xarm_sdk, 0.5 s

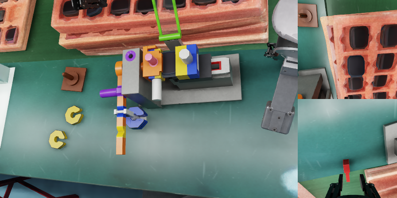R 377 -254 70, 22 -1 -97, 27 96 5, 35. L 483 123 184, 1 -23 -97, 100 -3 2, 2. Camera 149 -197 696, 21 34 -92, 8 -94 -34
right.set_servo_cartesian([376.9, -254.0, 70.5, 177.0, 12.5, 163.9])
right.set_gripper_position(426)
left.set_servo_cartesian([483.0, 123.2, 184.0, 179.0, 13.3, 88.3])
left.set_gripper_position(26)

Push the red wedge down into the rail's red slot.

right.set_servo_cartesian([368.8, -262.4, 56.9, 179.9, 15.5, 168.9])
right.set_gripper_position(440)
left.set_servo_cartesian([501.5, 136.0, 168.0, 179.6, 15.4, 89.0])
left.set_gripper_position(14)
